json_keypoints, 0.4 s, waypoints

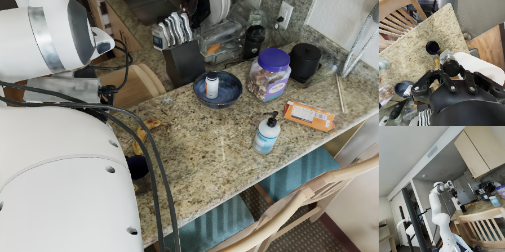R 538 225 283, -3 1 -100, 1 100 1, 52. Camera 127 -25 788, 61 2 -79, 3 -100 0
{"arm": {"points": [541.5, 224.0, 403.4, 538.0, 188.6, 283.2, 538.8, 260.9, 283.6]}}

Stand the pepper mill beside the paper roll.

{"arm": {"points": [491.7, 254.5, 384.6, 491.6, 238.2, 264.7, 491.7, 270.4, 264.6]}}
